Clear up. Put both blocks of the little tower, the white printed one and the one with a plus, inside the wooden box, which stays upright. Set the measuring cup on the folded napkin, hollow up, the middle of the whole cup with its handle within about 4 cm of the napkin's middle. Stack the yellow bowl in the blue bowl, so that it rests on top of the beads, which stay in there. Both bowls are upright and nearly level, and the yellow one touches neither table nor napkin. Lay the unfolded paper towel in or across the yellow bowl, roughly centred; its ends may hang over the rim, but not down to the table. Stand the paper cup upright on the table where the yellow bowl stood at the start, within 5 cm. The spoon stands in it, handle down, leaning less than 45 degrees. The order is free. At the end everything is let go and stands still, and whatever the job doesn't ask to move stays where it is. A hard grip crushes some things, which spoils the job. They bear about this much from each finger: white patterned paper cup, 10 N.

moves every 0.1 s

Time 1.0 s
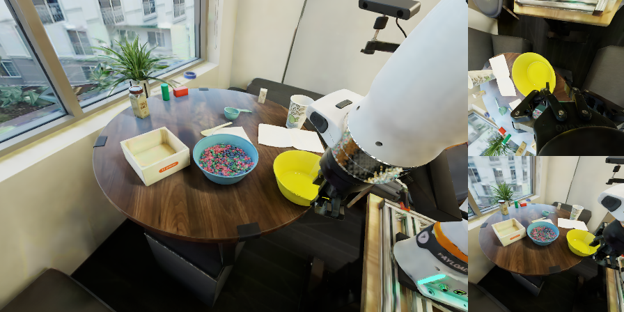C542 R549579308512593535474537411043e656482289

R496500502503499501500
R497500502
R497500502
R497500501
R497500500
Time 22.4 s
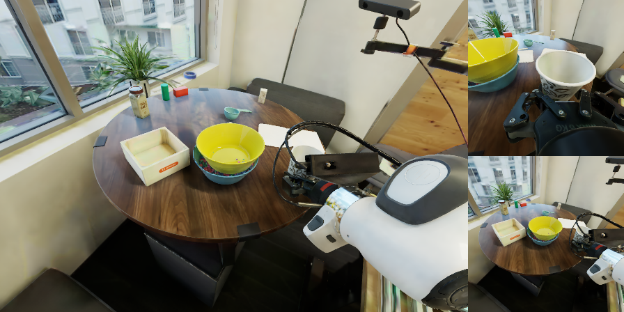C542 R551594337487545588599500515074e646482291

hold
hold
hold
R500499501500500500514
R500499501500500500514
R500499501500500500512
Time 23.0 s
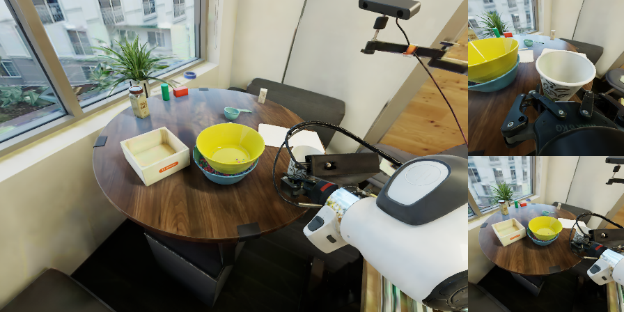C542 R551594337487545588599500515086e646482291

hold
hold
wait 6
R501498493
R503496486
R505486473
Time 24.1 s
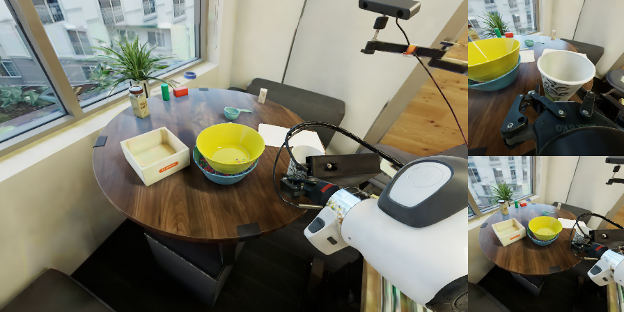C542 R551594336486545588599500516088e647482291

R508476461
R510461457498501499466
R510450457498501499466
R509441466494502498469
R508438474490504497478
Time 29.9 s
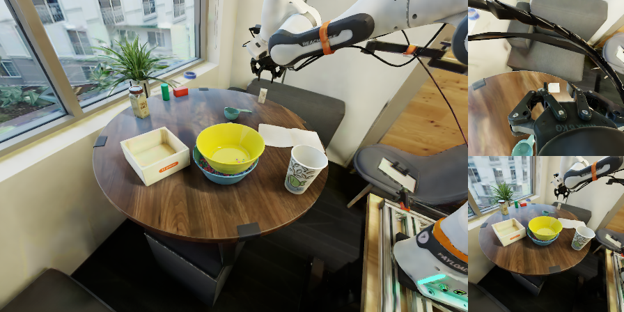C542 R542579461512587549597499477054e614504342

R501522500
R501532500
R501536501
R502535502
R502526503
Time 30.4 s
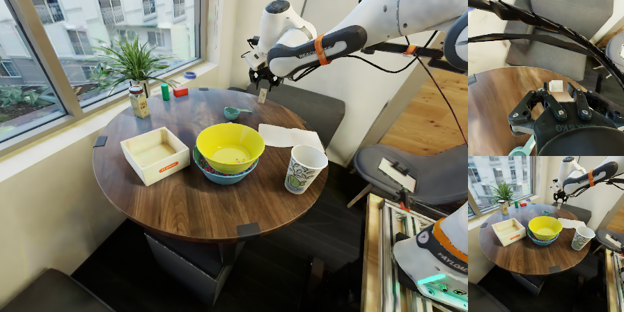C542 R541589461511587547598499478054e613506343

R503518503
R503509503
R503503503
R503501503502501500460
R503500502502501500460
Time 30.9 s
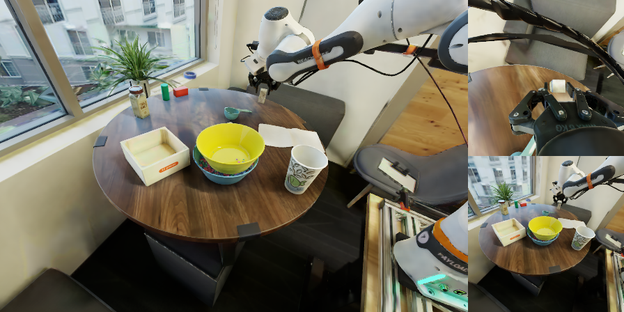C542 R541592461511588547598500478046e612507344

R503500502502502500460
R503501501502502500460
R503501501502501500467
R502501500501501500469
R502501499501501500469
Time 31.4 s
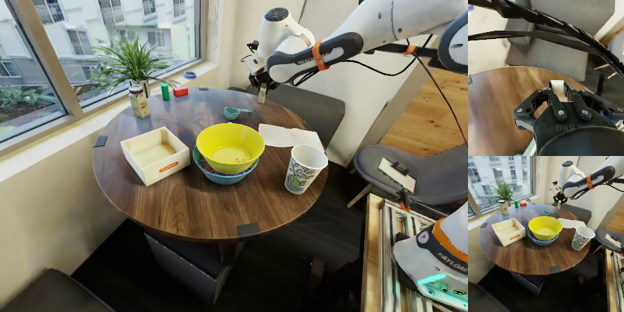C542 R541592462511587548597500478031e612507344

R502501499500501499469
R502501499
R502501498
R502501498
R502501498
R502494498
R501486498
R493473488499499499490
R483460479499498500490
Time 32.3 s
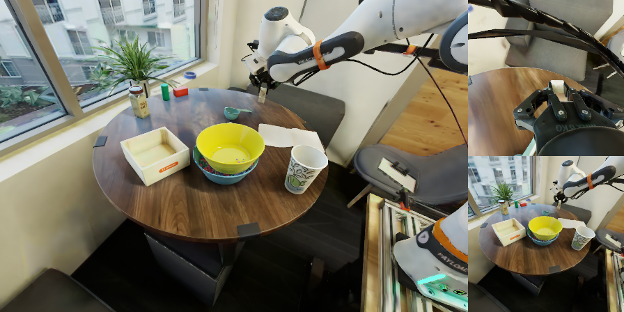C542 R541591461512587549597500477031e612506343

R464457460498493500490
R449459444497489500490
R439467434497485499490
R437474430496483498490
R439479430496481498490
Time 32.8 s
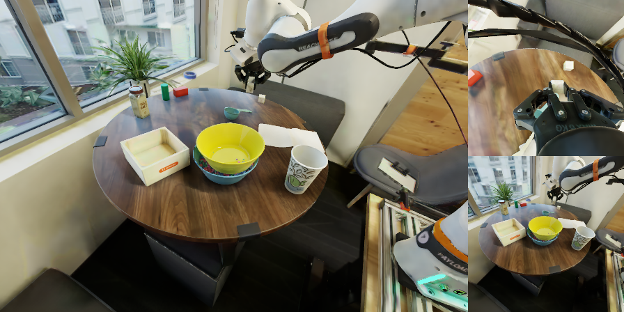C542 R521580440504588548600501490031e611502336

R441480433496480498490
R442479434497478499490
R442478435497477499490
R441477435498476499490
R439477435498476499490
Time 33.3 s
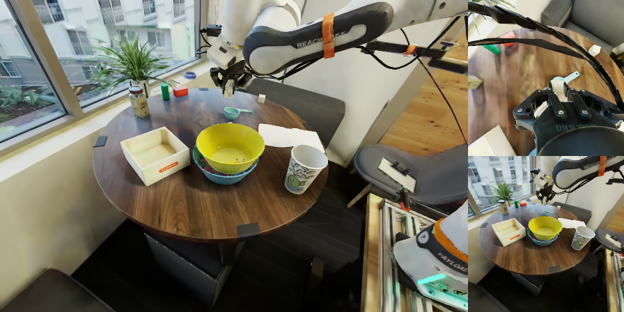C542 R498575414492589545599500517031e609501330

R437478435499476500490
R436479436499476500490
R435485436500476500490
R433491437501477500490
R432501437502478500490
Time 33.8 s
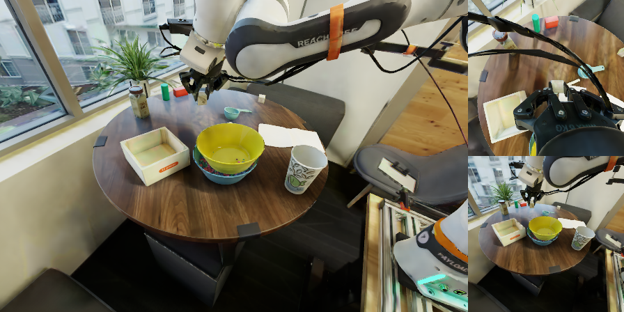C542 R477571387480589541590501544031e605502324

R431509437502478501490
R432516439503480501490
R433520442503481502490
R440519451503484503490
R445517458502487503490
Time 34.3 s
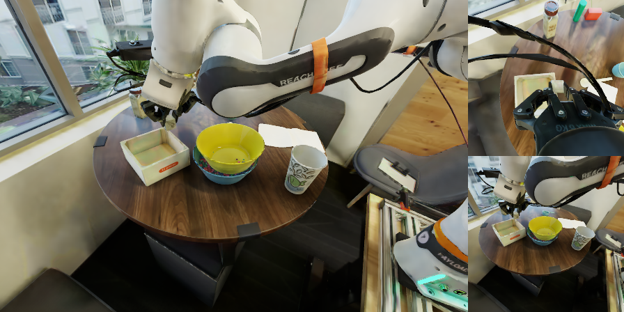C542 R458579361471588538578499562031e596508320

R456510473502490502490
R465504484501493502490
R473498494501495502490
R480495501501496502490
R484494504501497502490
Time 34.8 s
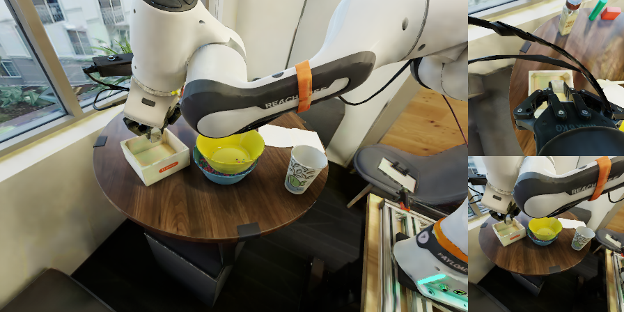C542 R452582354468587537575499566031e591513318

R486494504500497502490
R487494503
R487494503
R488495502
R490495502
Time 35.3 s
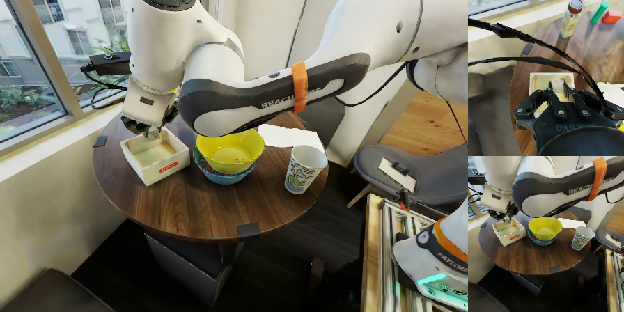C542 R449582355467587537573499568031e590515319

R493496500
R496497499
R499498499
R501499499
R503500499
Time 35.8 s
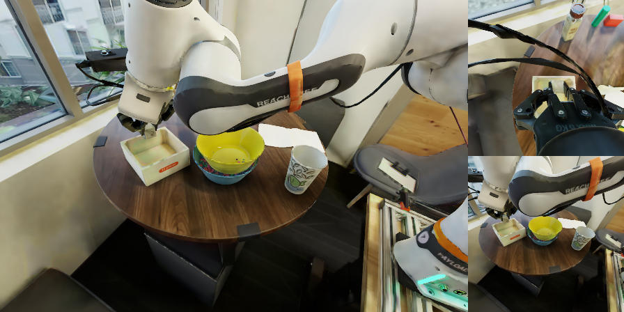C542 R447581356465586537573500568031e589516319

R503501499
R503501499
R503501499
R503500499
R503500500
R503500500
R503500500
R503500500
R503500500
R503500500
R503500500
R503500499
R503500499
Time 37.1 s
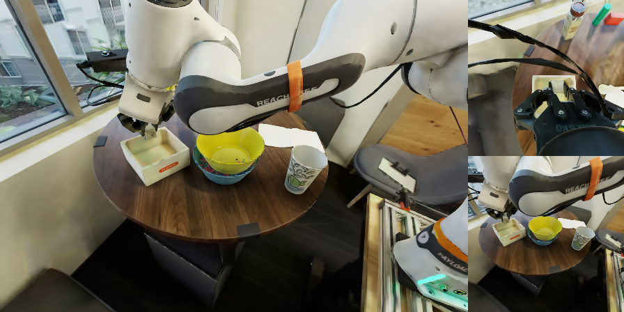C542 R448581355466587536573501568031e589516319

R502499499
R502498500
R502498500
R502498500
hold
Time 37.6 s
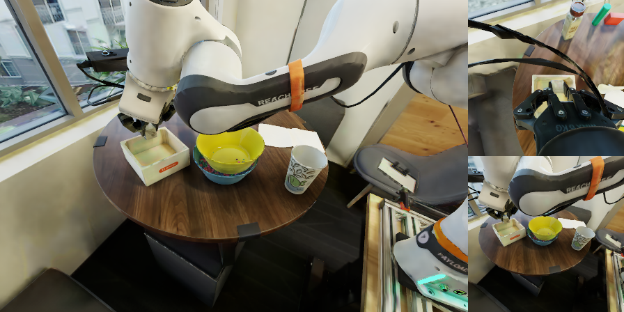C542 R448581355466587536573500568031e589516319

hold
hold
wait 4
R499506500
R498511500
R497524499
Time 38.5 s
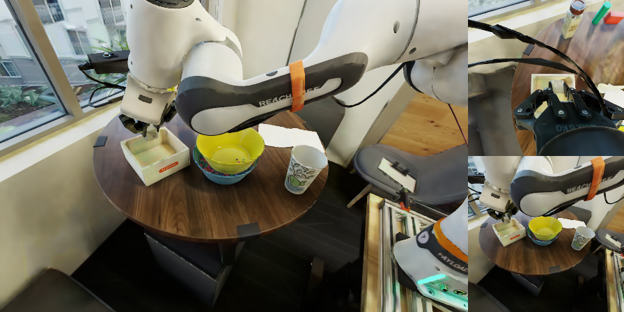C542 R449582355467587536573500569031e589515319

R494535499
R492539500
R488540501
R487532504502501503490
R487523505503501503490
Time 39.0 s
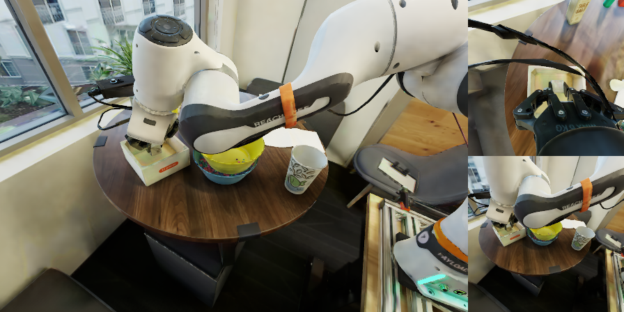C542 R450594353469589534573499569031e588518320

R488512506503501504490
R488505506504501504490
R488502506504501504514
R488501506504500504508
R488501506504500504508
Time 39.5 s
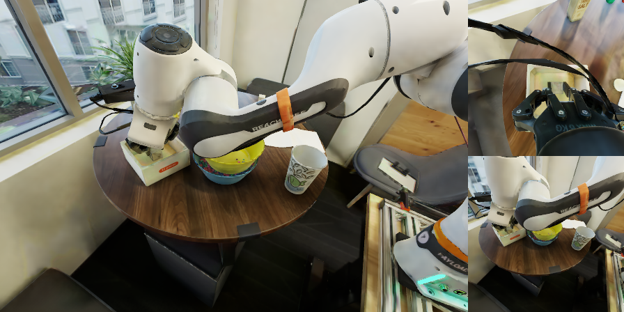C542 R449596353469589534573500569037e587519320

R489502506504500504500
R490503505503501503500
R493503503
R494502500
R495499500
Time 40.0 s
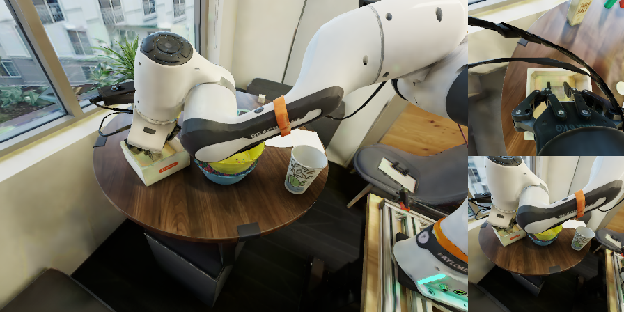C542 R447597355466587536573500568038e586520320

R496498500
R498498501
hold
R501493501
R502487500
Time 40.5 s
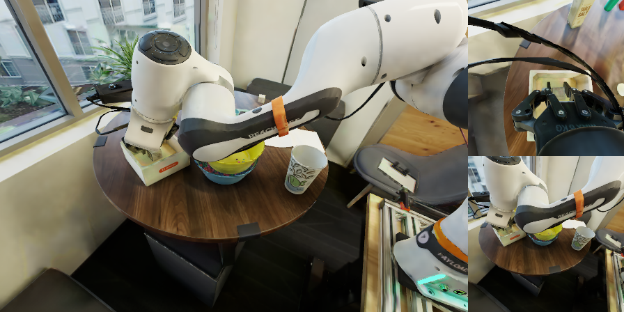C542 R446596355465586537573500568038e586521320

R507470500
R512457499
R531445498493509499518
R548439496486518499518
R567444501477532500515
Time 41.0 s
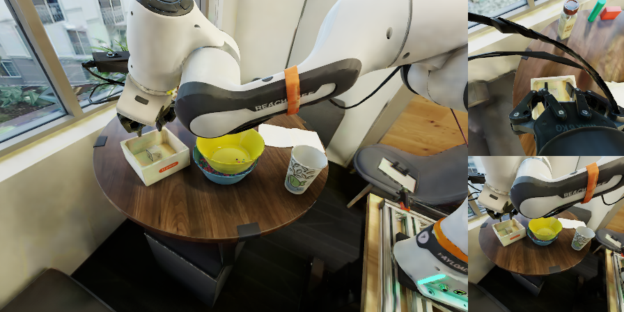C542 R447582357465586538578504562050e589516319

R582453507471541500506
R586470520469548499500
R585484529469551498500
R576501536471553497500
R566514541473555496500
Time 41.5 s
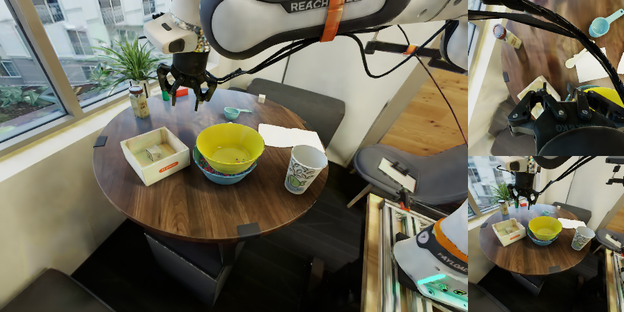C542 R474569371483596521598518496056e600506324

R550533539476554494500
R536546537477553493500
R516551526481544494500
R502552519485535494500
R495541509489524496500
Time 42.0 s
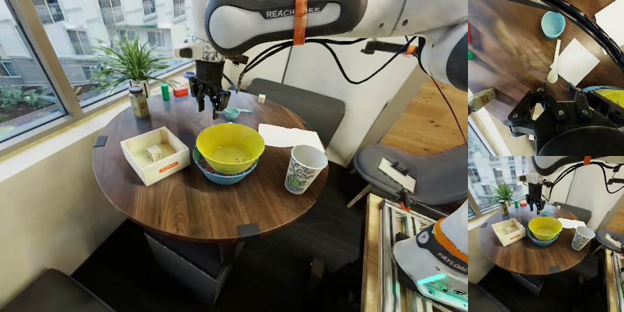C542 R486585386498600507579505439056e597513332

R492528503491516497500
R494512498493509499500
R496501495494504500500
R499495493495502500500
R501494492495501500500
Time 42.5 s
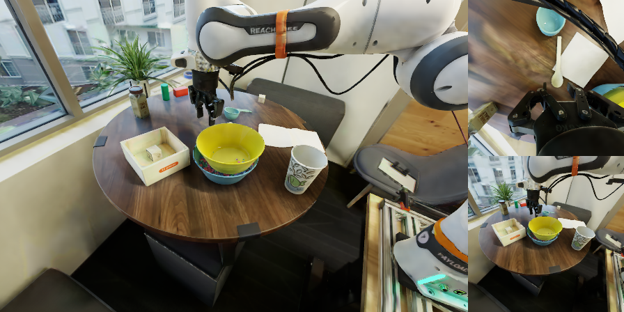C542 R484591388500600504572502431056e592521334

R502496491495500500500
R502498491495500500500
R502499494496500500500
R502499497
hold
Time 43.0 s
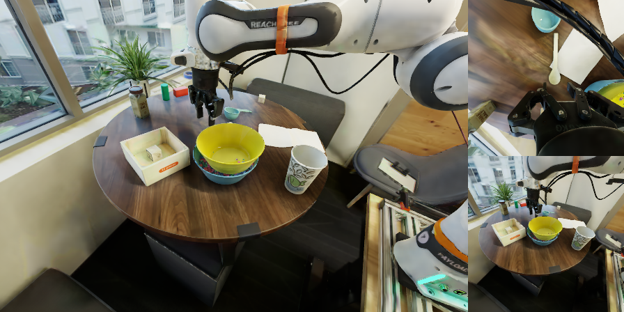C542 R484590386500600500571500430056e592521335

hold
hold
hold
hold
hold
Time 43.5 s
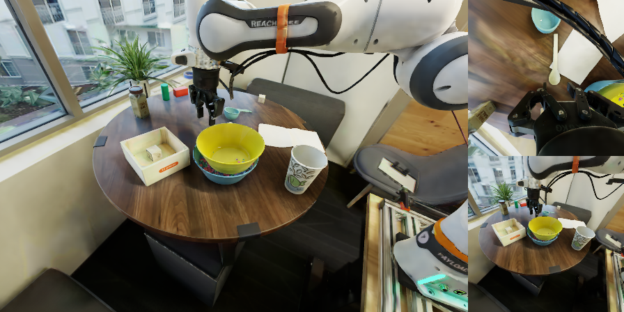C542 R484590386500600500571499430056e592521335

hold
hold
hold
hold
R499503499502499498493
R499506498504499496493
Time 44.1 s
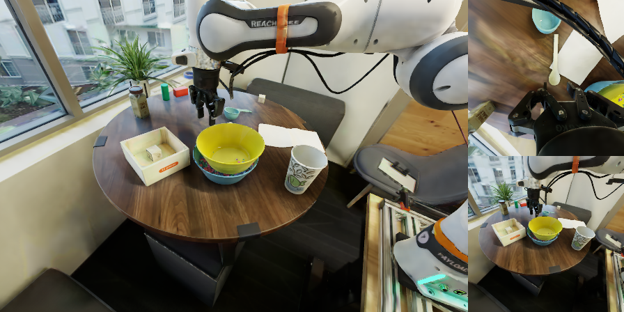C542 R484590386501600499572499430052e592521334

R498510498509499492495
R498514500514498488500
R497521502515499489500
R495526503513500491500
R497528505510502495500
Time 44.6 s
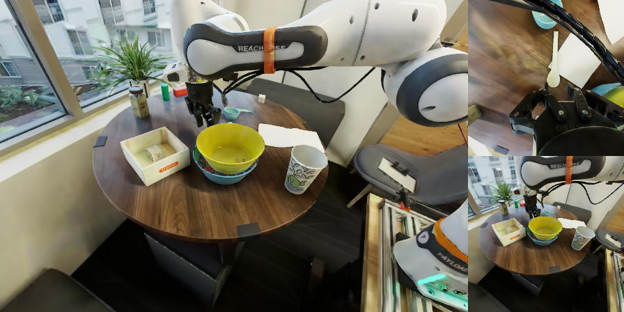C542 R484597384511599508574497433049e587526332

R499527509508502497500
R500520511507502499500
R499514510506502500500
R499507508506502500500
R500505507506502500500
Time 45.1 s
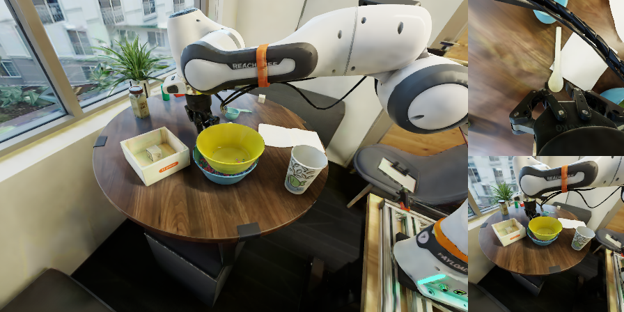C542 R484603384513599509574497433049e586529332

R500505507506502500460
R500505507505502500460
R500505506505502500460
R502506504505502499463
R502506504504502499464
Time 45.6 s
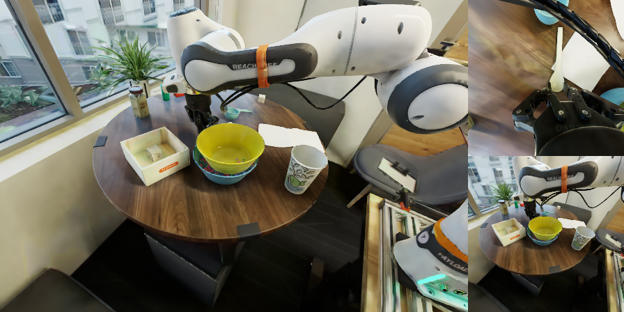C542 R483603385512599511573498432036e586529332

R502506504504501499464
R502506503503501499464
R502506503
R502506503
R502506503
R502506503
R503498503
R504490502
R508472500
R512453498
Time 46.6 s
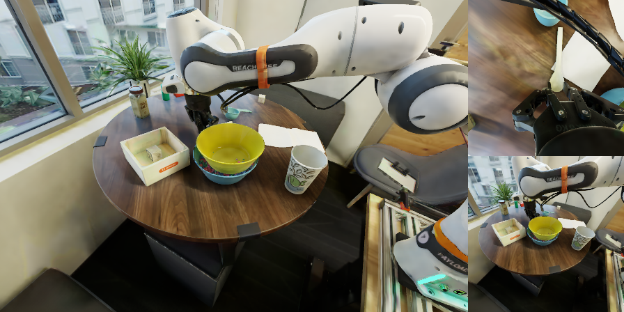C542 R484602385513598512573499432036e586528331

R522431497
R531415496
R542407496
R551406496
R558409496
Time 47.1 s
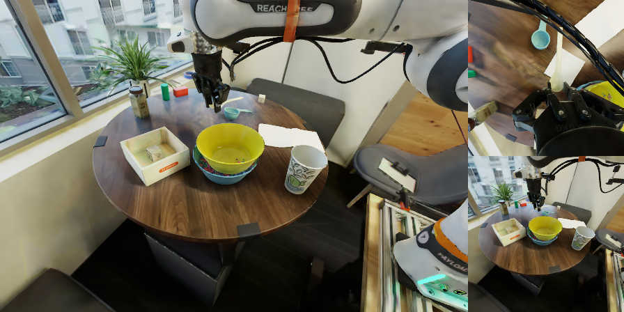C542 R490577385512598514572501430036e592517329

R561412494
R565419483498497498490
R568426473497497498490
R569442455484491500490
R569456439470485502490
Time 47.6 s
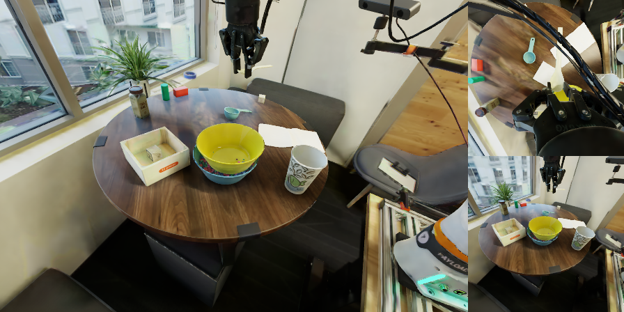C542 R512546380513599509574496433036e608499324

R565474433459480506490
R559485434455477509490
R552494436454477512490
R547497436454477514490
R544497435454478518490
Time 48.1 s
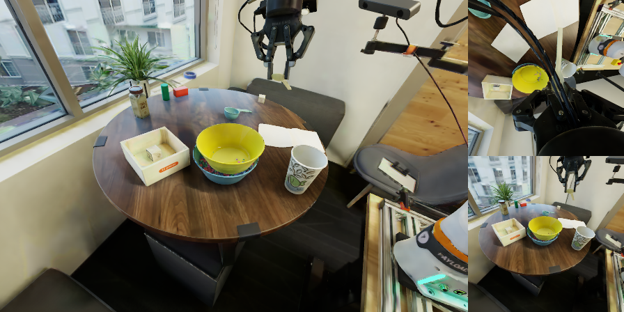C542 R530541359506590456589475463036e623491324

R543495434455480520490
R544493433456483523490
R546492432457485525490
R544491435462489524490
R542491439467492522490
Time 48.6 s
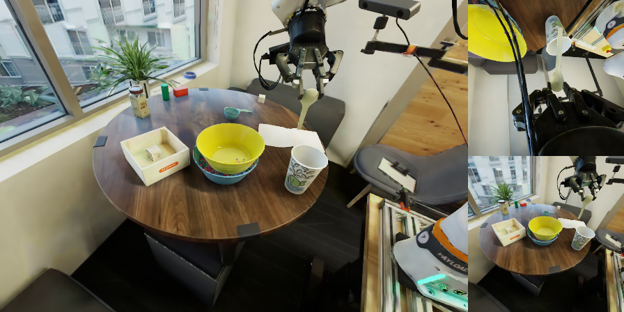C542 R542541340502558419598485491036e630488324

R534491450477495517490
R527490460484497513490
R518489472491499510490
R512488481495500507490
R508488488497501506490
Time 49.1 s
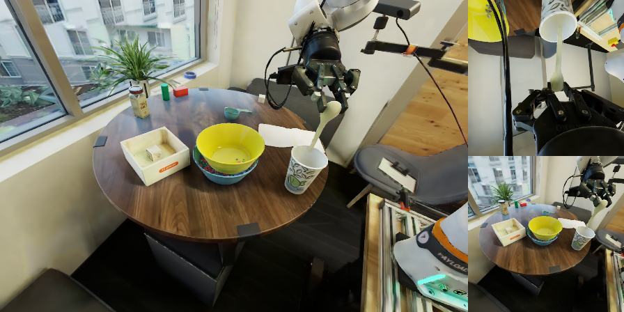C542 R550542329500540408600496498036e636485319

R506489492498501505490
R505490493499501504490
R504490494499501504490
R504491495499501503490
R503494496
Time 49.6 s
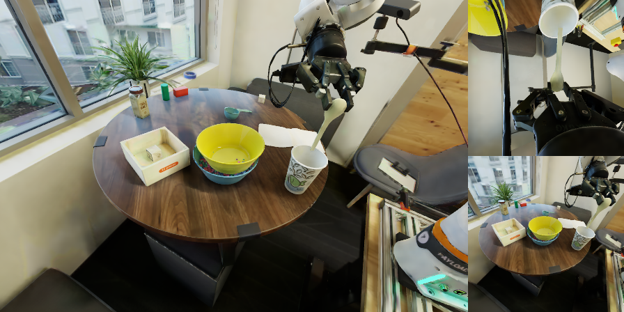C542 R551539327498539408600499497036e637484317

R502497497
hold
hold
R498501501
R498501501
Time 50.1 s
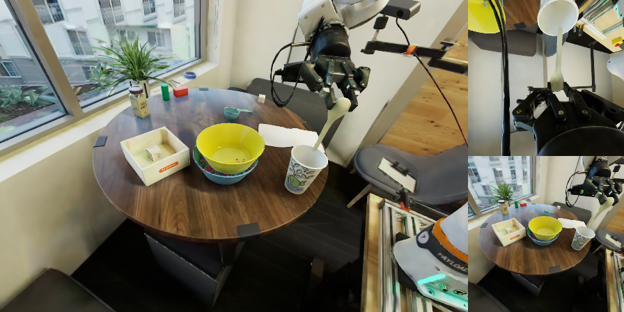C542 R552539326497539408600500497036e639484316

R498501502
R498501502
R498501502
R498501502
R498501502
R498501502
R498500501
R498500501
R498499501
R498499501
R499499501
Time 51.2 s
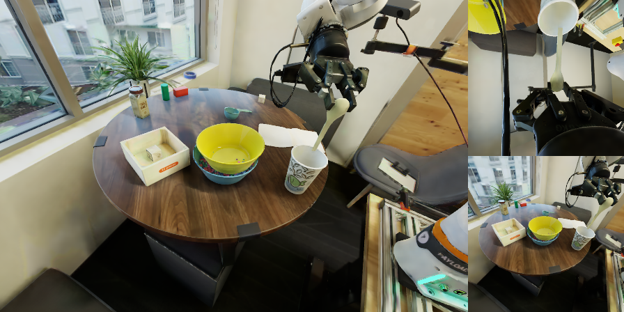C542 R552539327497539408600500497036e638484317

hold
hold
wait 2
R500504500
R500508501
R500521503
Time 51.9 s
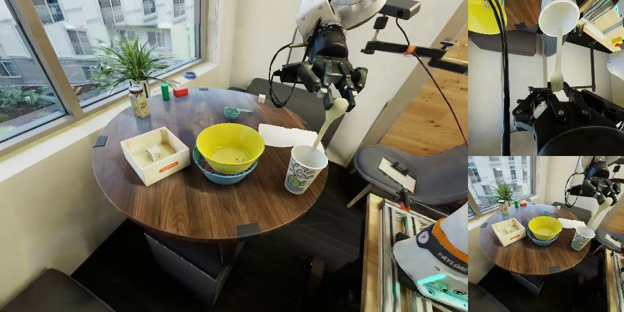C542 R551539327498538408600499497036e637484317

R500532504
R500545505
R502555505
R503557504
R504555503
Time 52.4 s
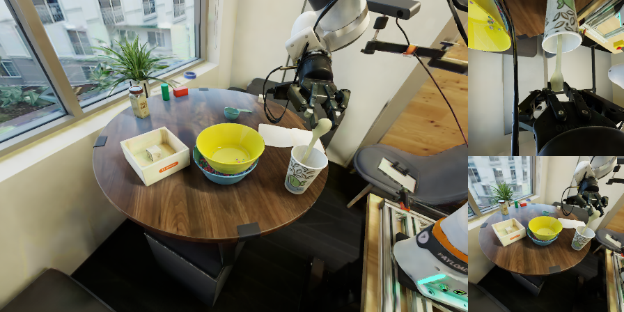C542 R550553329497537407600500497036e634486322

R505547502
R506540502503499500490
R506530501503499500490
R506523500504499500490
R507517499504499500490
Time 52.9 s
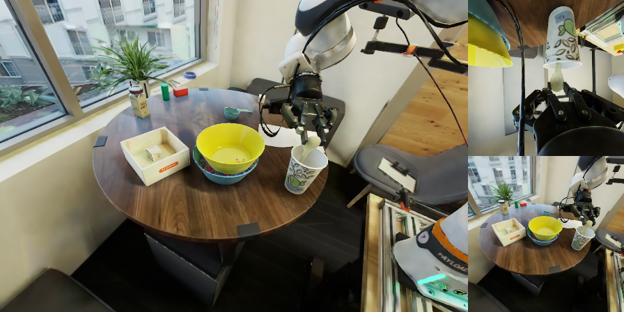C542 R549563330497536407600500496036e631488325

R507513498504499500490
R508510498504499500518
R507510498504499500518
R508509498504499500518
R508509498504499500512
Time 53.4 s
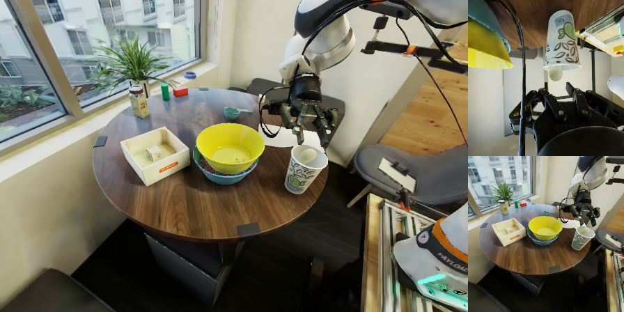C542 R550565331497537407600500497052e631488325

R507507497503499500500
R505504496
R503501497
R502499497
R501498498
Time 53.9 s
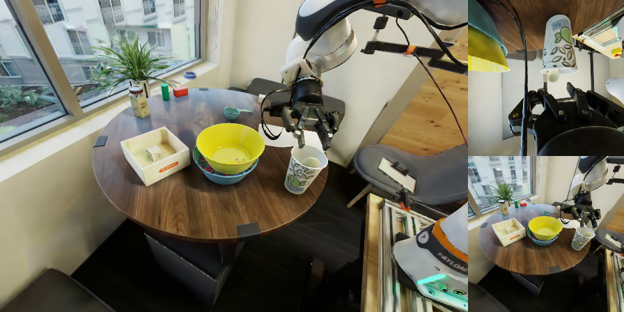C542 R551567330498538408600500498054e631488325

hold
hold
hold
R499495505
R499488510
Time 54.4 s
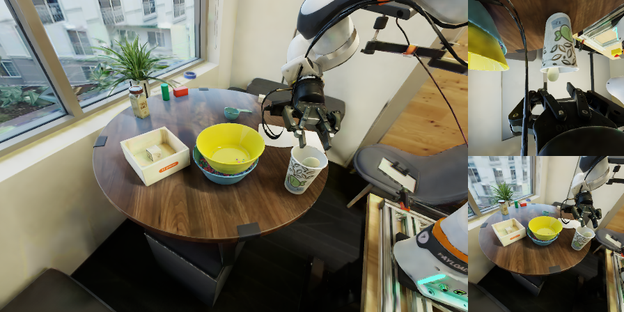C542 R551566330498539408600500498054e632487324

R495475525501500498532
R491463539502501498532
R480459559508504491529
R471462574514506485520
R461481585521510479511
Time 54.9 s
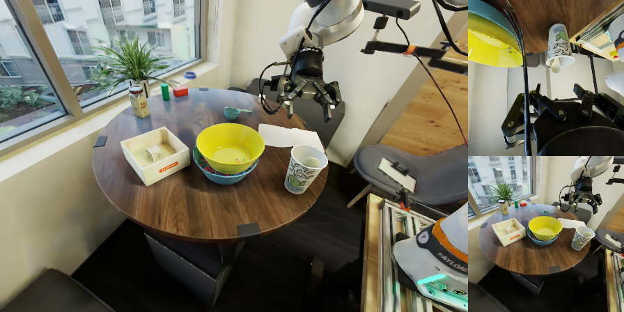C542 R546556344495551414600495491084e631488326

R455498590524513475500
R451518591528518473500
R447532591530521473500
R446541588533525475500
R446545586534528477500
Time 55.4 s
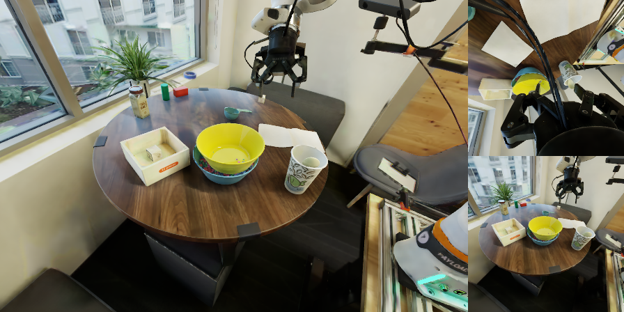C542 R532561375497582443589477461085e621496334

R448546585534531480500
R450545584534532483500
R452545583532531487500
R453545581530530490500
R458541572524526493500
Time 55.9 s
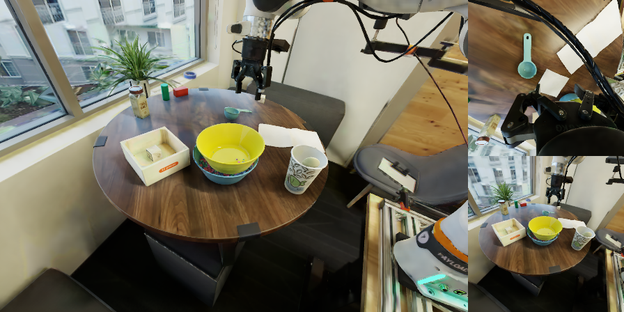C542 R517574401498598481568487427085e610503336

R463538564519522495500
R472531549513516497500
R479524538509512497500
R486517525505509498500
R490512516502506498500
